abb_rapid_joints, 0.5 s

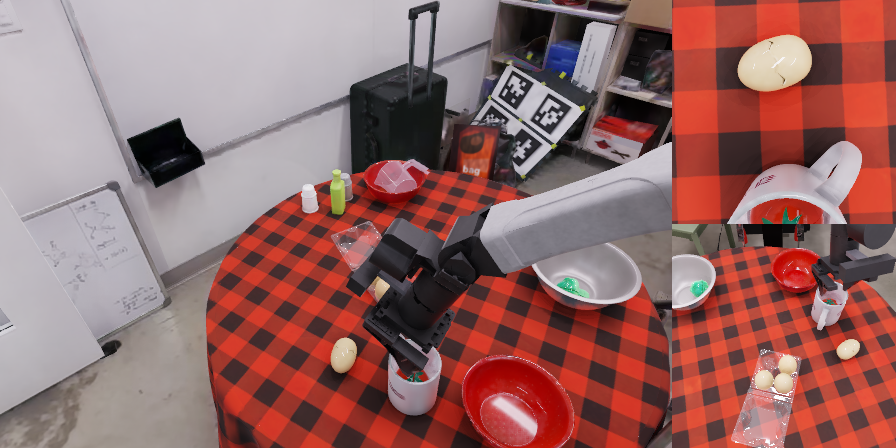R joints 20 128 88 -29 2 5, 430 156 110, 35 10 -93, 25 -97 -1, 59. Camera 196 496 699, 60 -50 -63, -67 -74 -5
MoveAbsJ [20.0,128.1,88.3,-29.2,1.8,5.5], vmax, fine, tool0;
g_MoveTo 59.1;

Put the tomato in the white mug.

MoveAbsJ [20.0,127.9,88.5,-29.0,1.8,5.3], vmax, fine, tool0;
g_MoveTo 62.3;
